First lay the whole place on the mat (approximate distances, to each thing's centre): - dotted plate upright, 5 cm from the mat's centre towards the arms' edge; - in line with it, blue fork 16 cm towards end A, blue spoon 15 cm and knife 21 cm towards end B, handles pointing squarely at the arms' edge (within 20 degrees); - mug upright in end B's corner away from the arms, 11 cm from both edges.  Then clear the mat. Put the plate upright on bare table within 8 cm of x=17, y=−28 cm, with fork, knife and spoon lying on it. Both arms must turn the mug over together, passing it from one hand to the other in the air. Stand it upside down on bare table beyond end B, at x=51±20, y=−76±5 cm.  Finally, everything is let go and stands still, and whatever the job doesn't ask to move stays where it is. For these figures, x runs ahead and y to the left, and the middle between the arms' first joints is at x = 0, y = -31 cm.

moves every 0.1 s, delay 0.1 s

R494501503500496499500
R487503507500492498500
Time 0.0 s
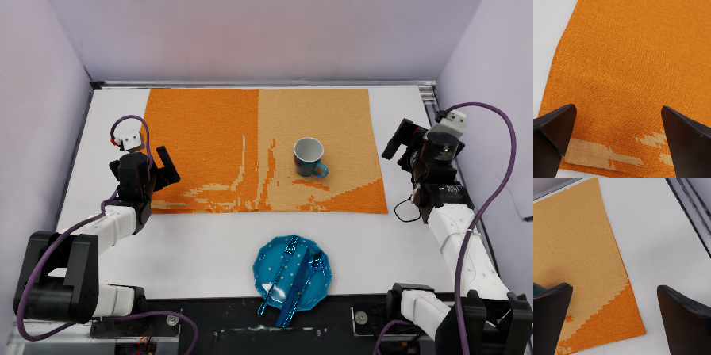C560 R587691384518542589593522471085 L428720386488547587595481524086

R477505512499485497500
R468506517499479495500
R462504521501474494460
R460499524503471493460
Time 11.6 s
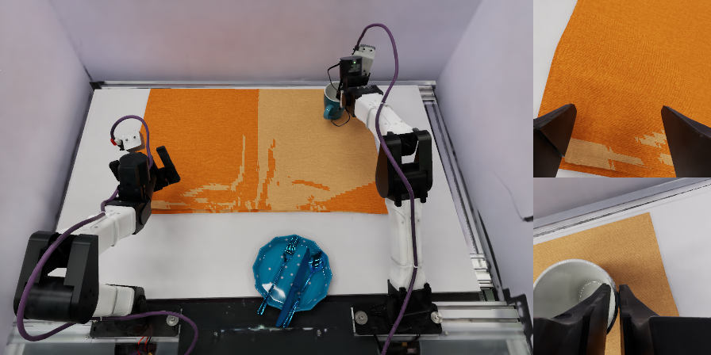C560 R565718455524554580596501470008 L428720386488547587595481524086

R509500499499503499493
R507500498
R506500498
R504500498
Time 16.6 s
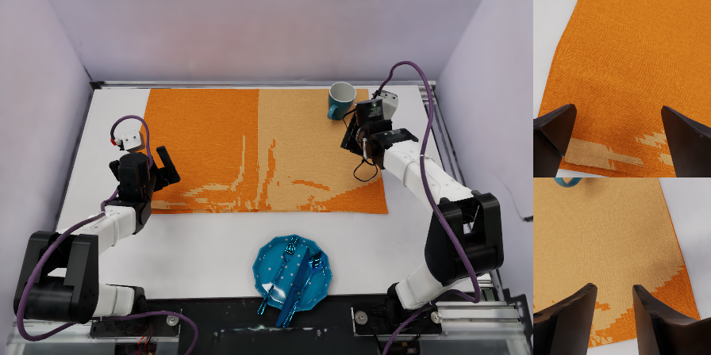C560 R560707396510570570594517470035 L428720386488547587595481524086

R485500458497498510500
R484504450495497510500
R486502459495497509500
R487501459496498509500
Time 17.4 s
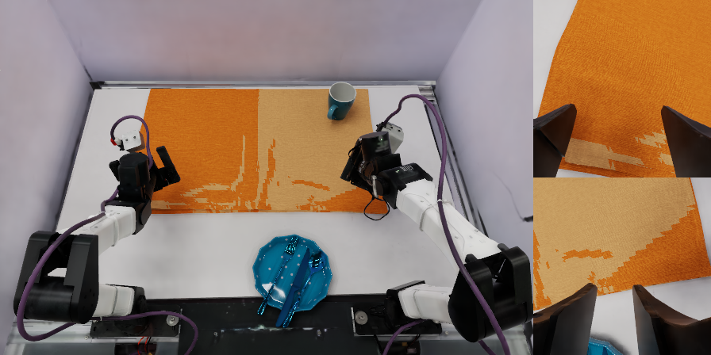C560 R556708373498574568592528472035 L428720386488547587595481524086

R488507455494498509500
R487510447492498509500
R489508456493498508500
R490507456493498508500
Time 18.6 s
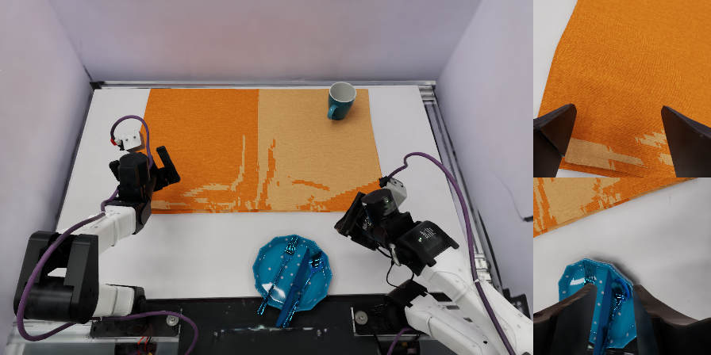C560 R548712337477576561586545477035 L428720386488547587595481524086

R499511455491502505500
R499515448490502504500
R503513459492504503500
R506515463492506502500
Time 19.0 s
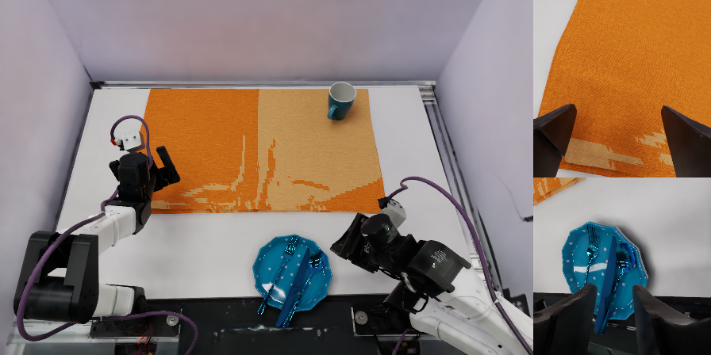C560 R544713326468576556584550479035 L428720386488547587595481524086

R509517469493508501500
R508517469494507501500
R509514474495507501500
R511511486497510499500
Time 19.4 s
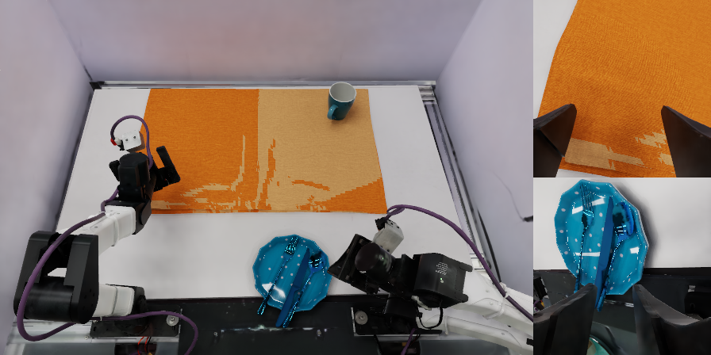C560 R542717313463579549582552479035 L428720386488547587595481524086

R513512496498511498500
R512514502499510498500
R512517503500508497500
R510516502500505497500
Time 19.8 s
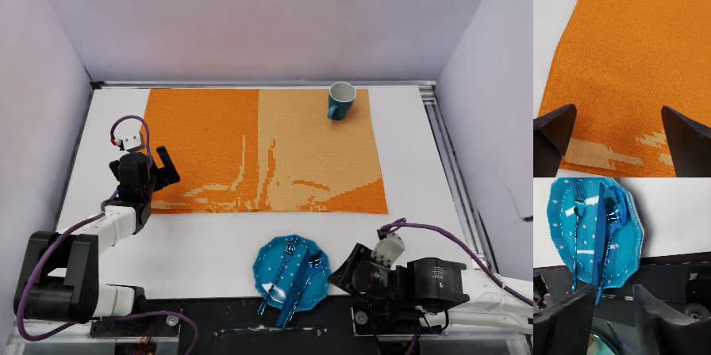C560 R543720311465579550581553473035 L428720386488547587595481524086

R508512502501503498500
R506510502501502498500
R504510502
R504508502
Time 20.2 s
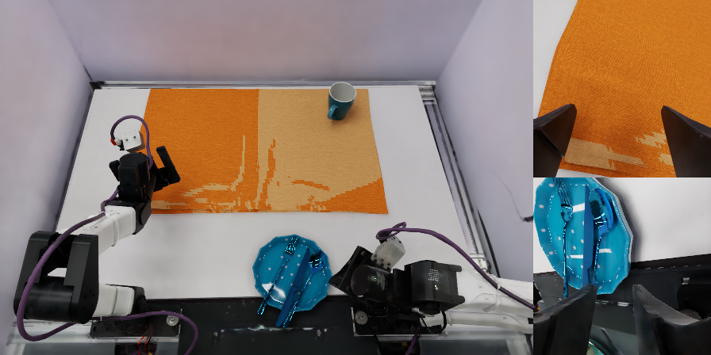C560 R544724311467580550581551471035 L428720386488547587595481524086

R504505502
R504502501
R504501501
R504501501
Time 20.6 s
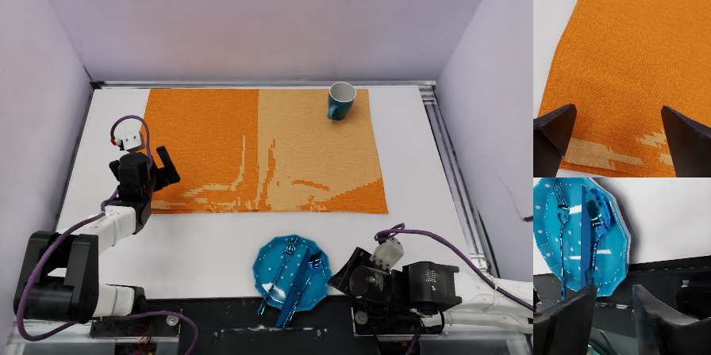C560 R544725311466580550581552471035 L428720386488547587595481524086

R505501502
R505502502
R505502501
R505502500
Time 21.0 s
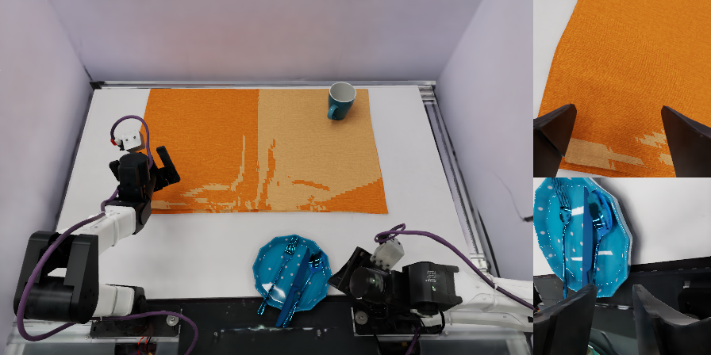C560 R544724312467579551580552471035 L428720386488547587595481524086

R504502500
R503502500
hold
hold
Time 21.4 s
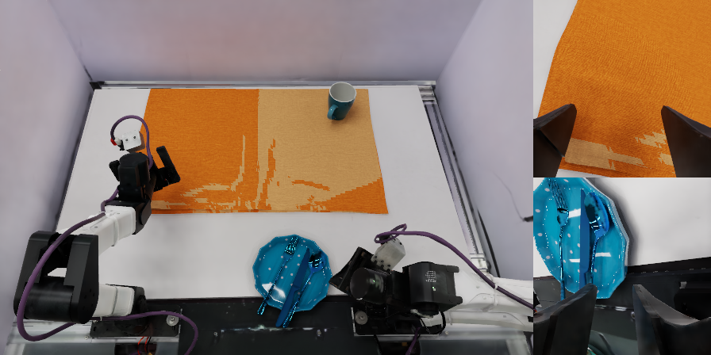C560 R545725312468580551581551471035 L428720386488547587595481524086

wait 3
R497508499
R495517498
R491524503500500501500
R487522507
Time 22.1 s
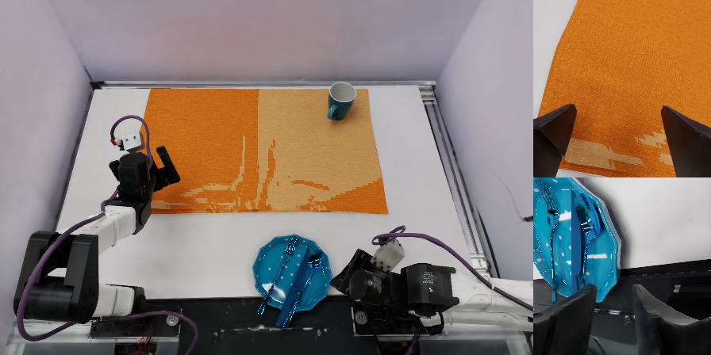C560 R546730311470581551582548471035 L428720386488547587595481524086

R483516510500501504500
R482511509500500504500
R482509506499497504500
R483507504499496504500
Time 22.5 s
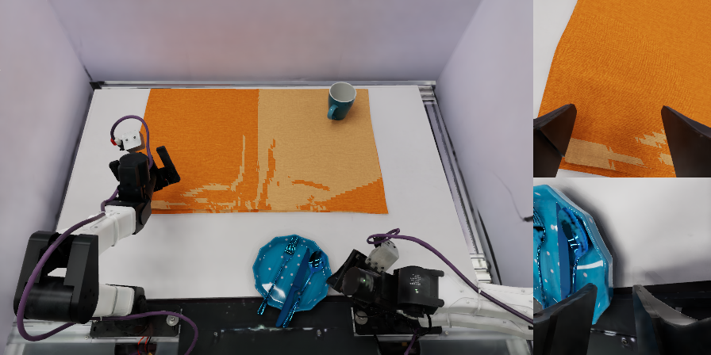C560 R544736315473580553581549468035 L428720386488547587595481524086

R485505503499496504500
R485504502499496503500
R486505502499496503500
R488506502499497503500
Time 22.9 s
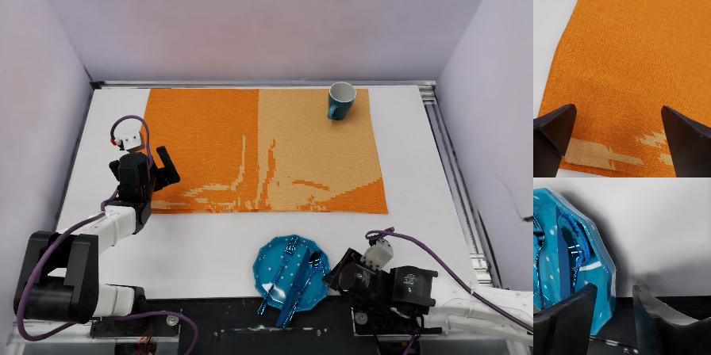C560 R542738316472580553581550469035 L428720386488547587595481524086

R489504502499497503500
R489501500499497503500
R492501498498497502500
R493501497498497501500
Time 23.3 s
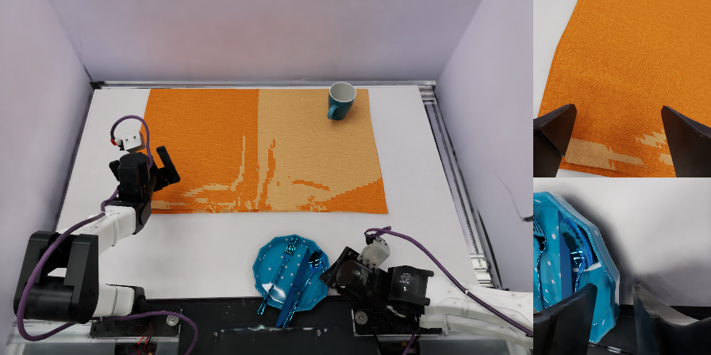C560 R541739318470579554580551469035 L428720386488547587595481524086

R495501497498497501500
R495501497498497501500
R496501497498498501500
R497501498
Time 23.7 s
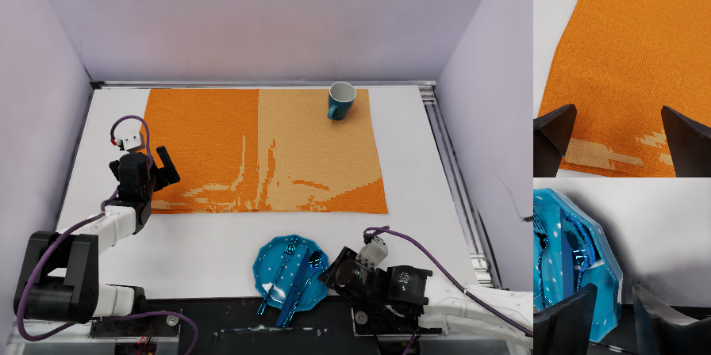C560 R540739317469579552580551470035 L428720386488547587595481524086

R499501498
hold
hold
hold
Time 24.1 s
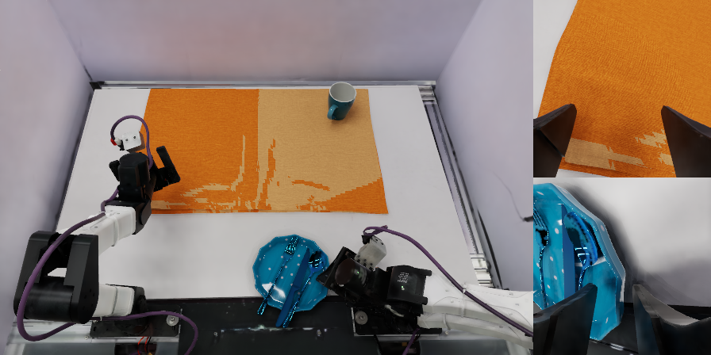C560 R539739317468579552580552470035 L428720386488547587595481524086

R501501499500500500464
R501501500500500500464
R501500500500500500477
R499498501500500501493
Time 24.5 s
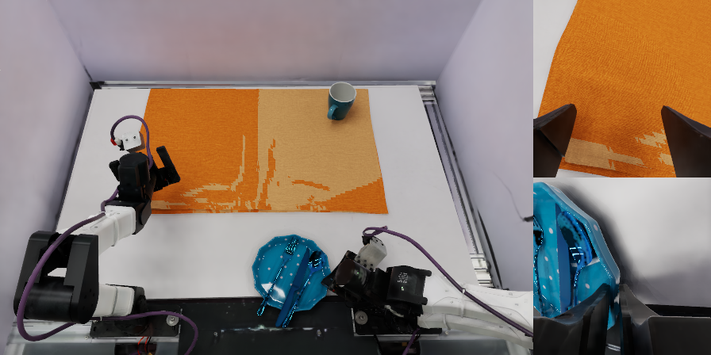C560 R540740317468580551581551470007 L428720386488547587595481524086

R499498501500500500493
R499498501500500500493
R499498501
R499498501
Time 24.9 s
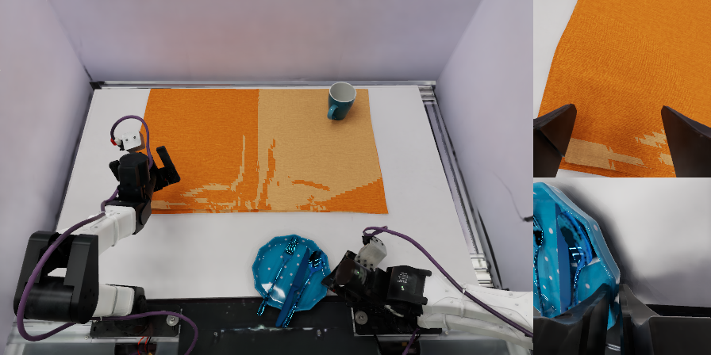C560 R540740317468580551581551470007 L428720386488547587595481524086

R499498501
R499498501
R499498501
R499498501
R499498501
R499498501
R499498500
R499498500
R499498500
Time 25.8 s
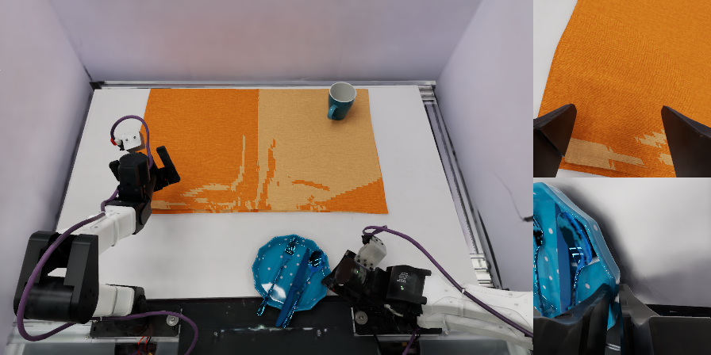C560 R540740317469580551581550470007 L428720386488547587595481524086

hold
hold
hold
hold
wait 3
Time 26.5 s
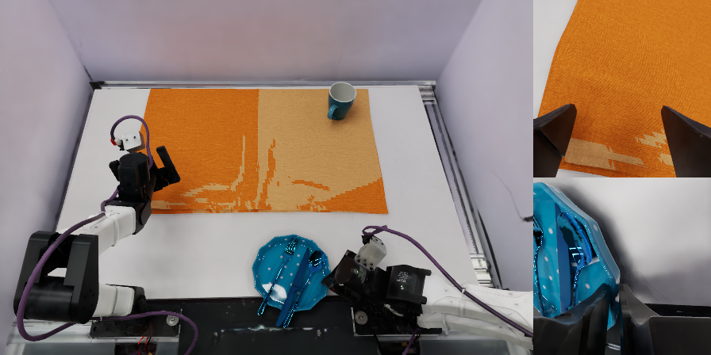C560 R540740317469581551581550470007 L428720386488547587595481524086

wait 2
R499493501501500502493
R499488501
R499478501502500503493
R498470502502500504493
R495465503503500506493
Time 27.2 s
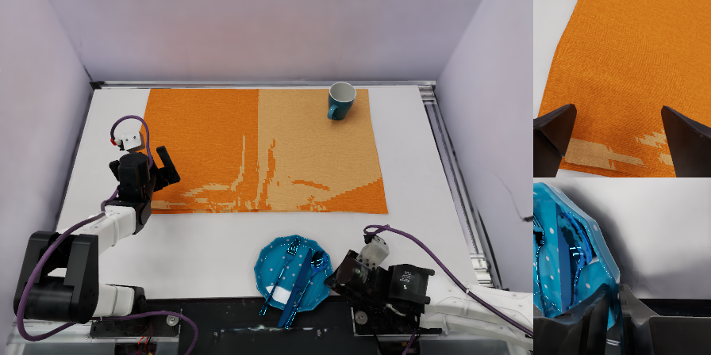C560 R542737316471581550582548470007 L428720386488547587595481524086

R493463503503501507493
R488468505504501510493
R484473507504501511493
R482479508504502512493
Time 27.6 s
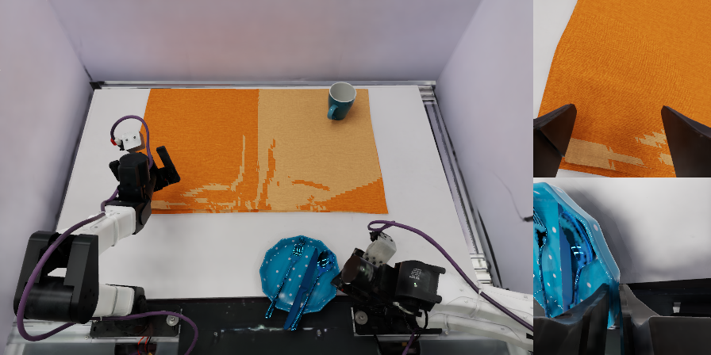C560 R545732315473583549584545470007 L428720386488547587595481524086

R482481509504502512493
R480480509504502512493
R479480510505502513493
R479480509505502513493
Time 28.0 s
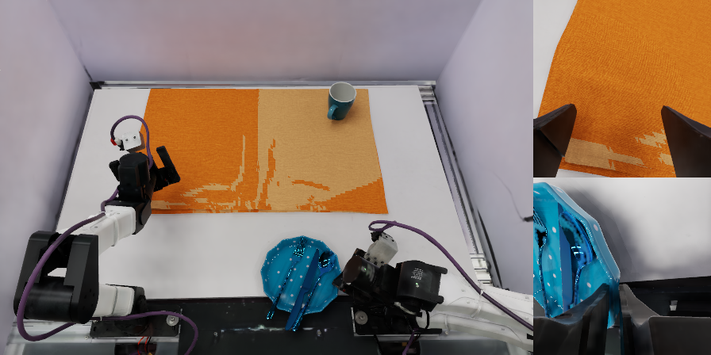C560 R545732315473583549585544470007 L428720386488547587595481524086

R481483509504502512493
R483486508503502510493
R487490506502502508493
R490494504502501505493
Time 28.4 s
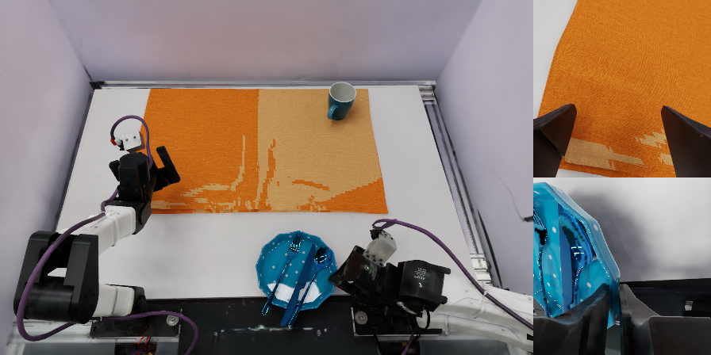C560 R541729316467579551581552471007 L428720386488547587595481524086

R494497502501501503493
R497499501
hold
hold
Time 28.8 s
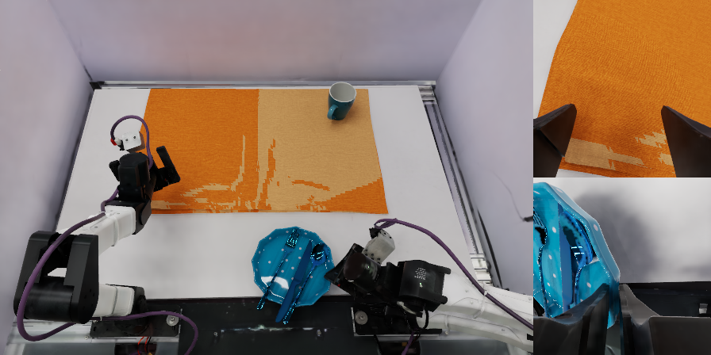C560 R540727317465578553578555471007 L428720386488547587595481524086

R501502499
R501501499
R501501499
R499500508500498500493
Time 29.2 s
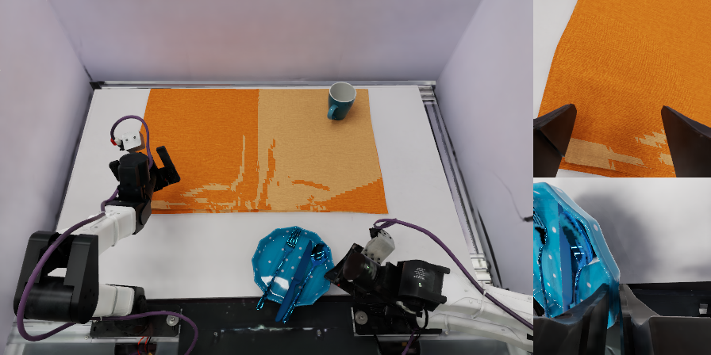C560 R540728317466578553579554470007 L428720386488547587595481524086

R496499518499496500493
R492498530499494500493
R486497536499489501493
R481495526499484503493
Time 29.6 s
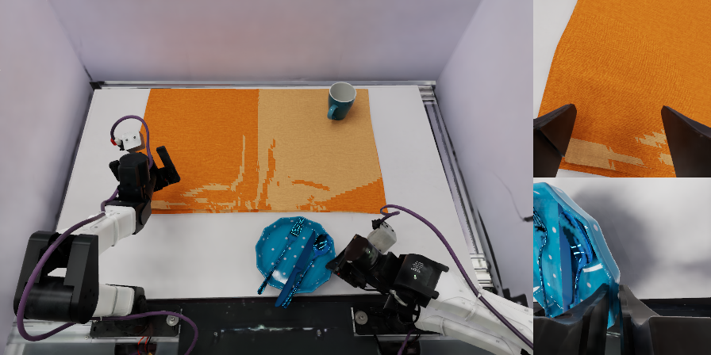C560 R542729326473580554578551463007 L428720386488547587595481524086

R474490527500480506493
R470485530501479508493
R468484535501479509493
R473484527502482509493
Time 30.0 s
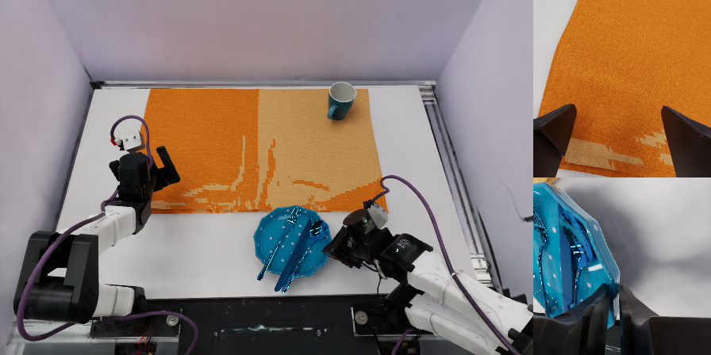C560 R540729335471582549581548467007 L428720386488547587595481524086

R475487526502482509493
R476487525501482509493
R475489532499482508493
R478490524500484508493
